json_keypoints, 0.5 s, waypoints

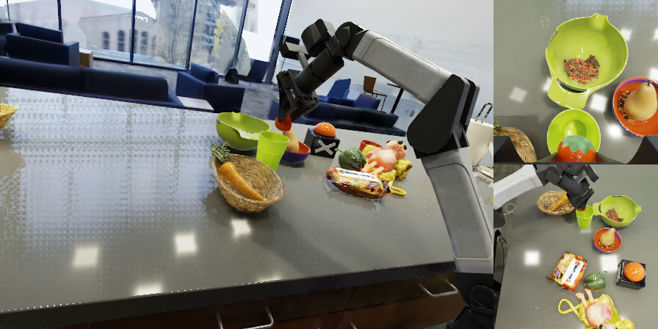R 511 161 171, 61 19 -77, 30 -95 0, 41. Camera -133 549 344, 83 -39 -40, -33 -92 21
{"arm": {"points": [438.2, 137.9, 263.6, 502.0, 189.9, 171.2, 520.2, 131.9, 171.1]}}

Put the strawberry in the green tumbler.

{"arm": {"points": [473.0, 151.9, 201.5, 534.8, 200.0, 106.5, 551.4, 147.9, 106.7]}}
